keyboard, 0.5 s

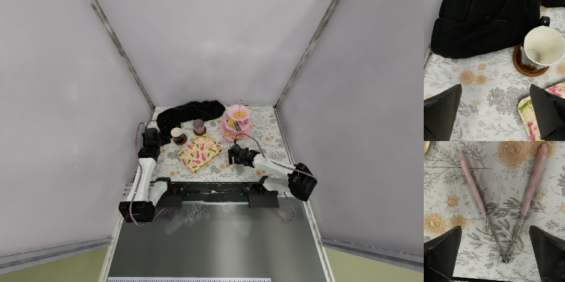R 161 894 359, -6 84 53, 99 0 11, 85. L -345 749 446, -25 54 80, 95 -1 30, 84. Camera 961, -1 87 49, 100 2 0

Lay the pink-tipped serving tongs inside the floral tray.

R> f1 L> a44 r12 s6 q1
